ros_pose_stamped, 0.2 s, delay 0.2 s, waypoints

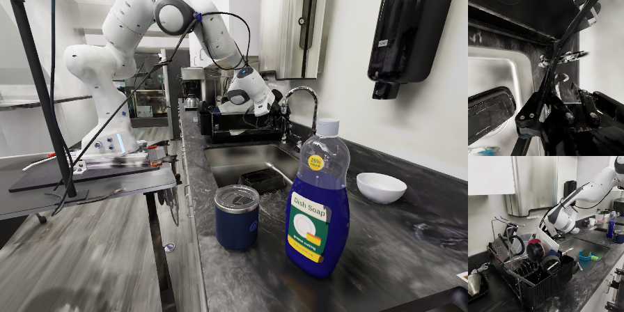R 742 -125 254, 70 8 -71, 71 -18 68, 54. Camera 89 -971 464, 39 86 -33, 91 -41 0
pose: {position: {x: 0.7421, y: -0.1250, z: 0.2537}, orientation: {x: 0.700, y: 0.605, z: 0.314, w: 0.214}}
gripper: {position: 0.0535}

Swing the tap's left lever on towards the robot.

pose: {position: {x: 0.7547, y: -0.1213, z: 0.2483}, orientation: {x: 0.678, y: 0.624, z: 0.328, w: 0.209}}
gripper: {position: 0.0538}
